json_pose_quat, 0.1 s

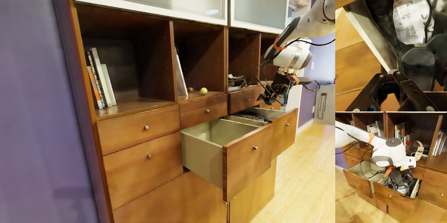R 633 -348 279, 42 -2 -90, 16 99 5, 47. Camera -10 614 474, 90 -39 -22, -41 -91 -8
{"arm": {"position": [0.633, -0.348, 0.279], "rotation": [0.218, 0.086, 0.972, 0.007], "gripper": 0.047}}

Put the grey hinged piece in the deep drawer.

{"arm": {"position": [0.630, -0.334, 0.279], "rotation": [0.213, 0.081, 0.974, 0.008], "gripper": 0.007}}
